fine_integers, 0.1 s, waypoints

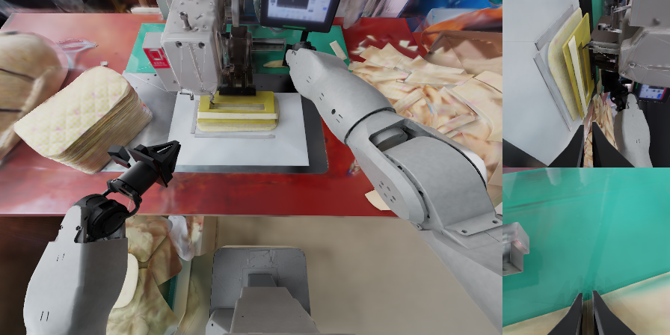R 904 -117 19, 79 -14 -60, -20 -98 -3, 8. L 468 250 110, 86 -40 -31, 30 -8 95, 7. Camera 261 54 516, 35 0 -94, 1 -100 0
90424,-11690,1936,27384,-2951,13780,837,46759,25000,11048,16193,10926,7260,659

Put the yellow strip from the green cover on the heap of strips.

91333,-9239,2102,27227,-2790,14311,912,46757,24988,11024,16165,10916,7199,598
